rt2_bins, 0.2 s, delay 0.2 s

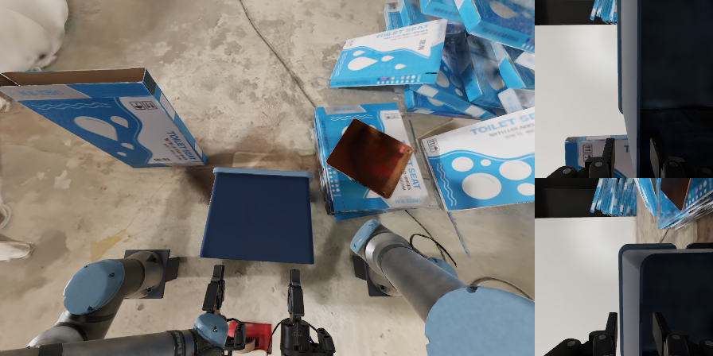R 15 -82 357, 99 -6 -9, -9 1 -100, 35. L 28 136 357, 100 -6 -8, -8 0 -100, 35. Camera 95 -2 968, 33 -1 -94, -1 -100 0

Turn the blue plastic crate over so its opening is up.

0 134 128 127 128 128 128 152 135 128 127 128 128 128 154
